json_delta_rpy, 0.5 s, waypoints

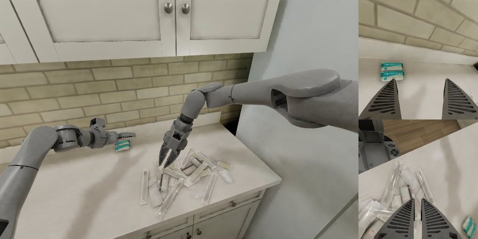R 523 101 139, -12 41 -90, 26 89 37, 16. L 701 337 146, 76 -24 -61, 4 -91 41, 115. Base. Camera 54 22 651, 86 1 -51, 1 -100 -1

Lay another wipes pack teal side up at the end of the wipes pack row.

{"right": {"position": {"x": -3.8, "y": 3.7, "z": -16.0}, "rotation": {"roll": -5.3, "pitch": -3.0, "yaw": 2.5}, "grip": 0.48}, "left": {"position": {"x": 0.4, "y": -0.1, "z": 0.8}, "rotation": {"roll": 0.0, "pitch": -0.1, "yaw": 0.0}, "grip": 0.97}}
